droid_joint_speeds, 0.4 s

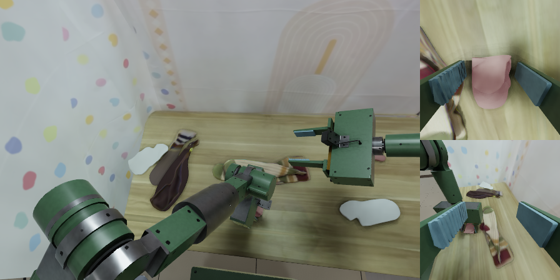R joints 49 84 -67 -92 60 -43 67, 478 -99 259, 15 86 -50, 98 -17 0, 71. L joints 141 -121 -110 -82 157 36 86, 381 -19 21, -2 -23 -97, -97 26 -4, 72. Camera 221 16 817, 42 15 -89, 11 -99 -12

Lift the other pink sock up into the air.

[0.02, -0.02, -0.02, -0.01, -0.01, -0.02, 0.01, 0.18, 0.04, 0.00, -0.01, 0.00, 0.03, -0.03, -0.03, 0.16]
